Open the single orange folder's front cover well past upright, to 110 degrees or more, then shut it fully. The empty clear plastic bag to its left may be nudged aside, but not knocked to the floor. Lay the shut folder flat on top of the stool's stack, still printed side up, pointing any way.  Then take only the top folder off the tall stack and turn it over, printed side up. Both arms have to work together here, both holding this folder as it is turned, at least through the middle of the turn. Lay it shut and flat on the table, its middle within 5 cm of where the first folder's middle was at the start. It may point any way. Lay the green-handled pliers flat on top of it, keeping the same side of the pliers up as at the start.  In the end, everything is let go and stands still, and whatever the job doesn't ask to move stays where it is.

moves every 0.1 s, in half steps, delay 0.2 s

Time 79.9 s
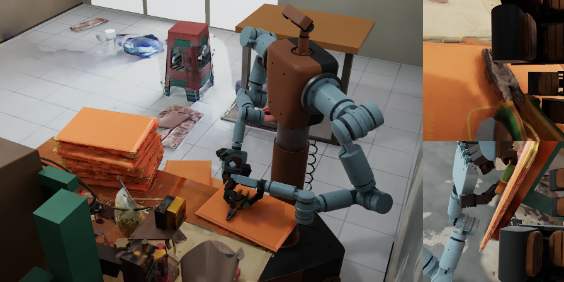C534 R524805635530457415479410538055e537777752 L524798581475584451404485523036e638781574

L500498500500500500510
L500496500500500500514
L500496500500500500511
L500494500500500500515
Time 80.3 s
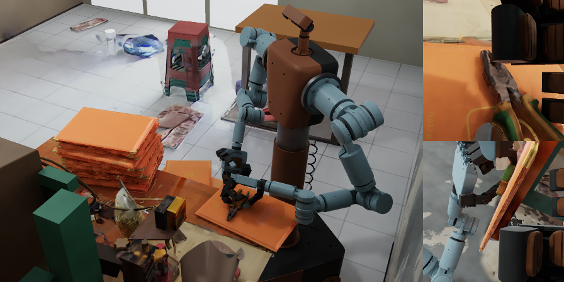C534 R524805635530457415479410538055e537777752 L524798581475584451404485523048e638781574

L500490500500500500512
L500472500500500500513
L500456500500502500508
L483442500497502501506
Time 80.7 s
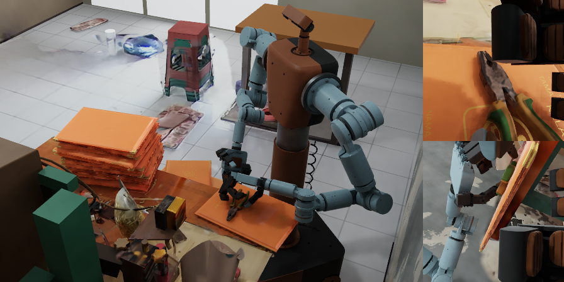C534 R524805635530457415479410538055e537777752 L524796582475584452404485523066e637781573

L469434503
L456430505
L447430505
L451438505
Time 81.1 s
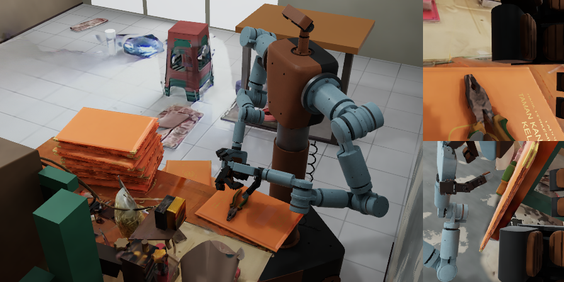C534 R524805635530457415479410538055e537777752 L520784583475584452404485524073e630780567

L459450506
L473468503
L485478501
L493492502
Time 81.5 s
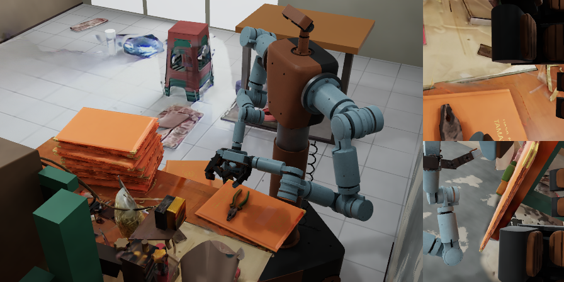C534 R524805635530457415479410538055e537777752 L511772584475583451404485524073e616780563

L497496501
hold
hold
hold
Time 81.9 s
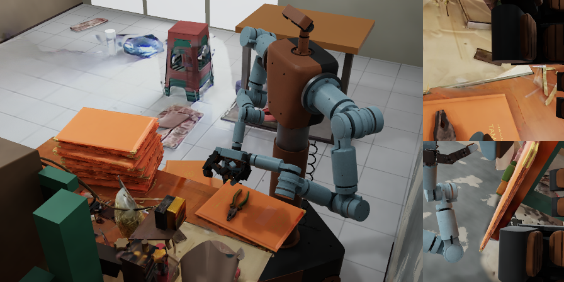C534 R524805635530457415479410538055e537777752 L509771584474583451404485524073e613779562

hold
hold
hold
hold
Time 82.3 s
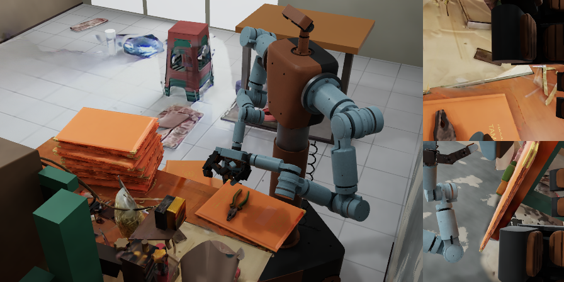C534 R524805635530457415479410538055e537777752 L510771584474583451404485524073e613779562

hold
hold
hold
hold
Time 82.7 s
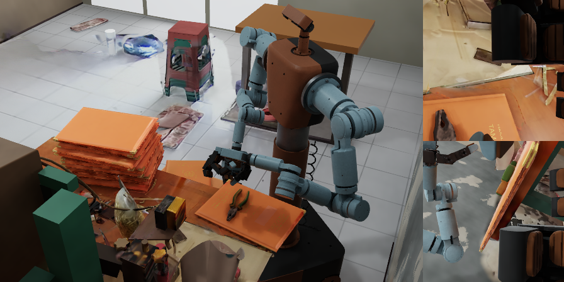C534 R524805635530457415479410538055e537777752 L510771584474583451404485524073e613779562

hold
hold
hold
hold
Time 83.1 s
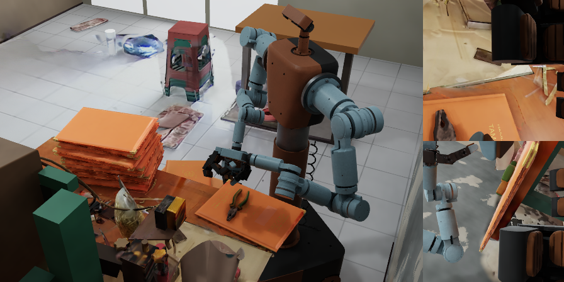C534 R524805635530457415479410538055e537777752 L510771584474583451404485524073e613779562

done
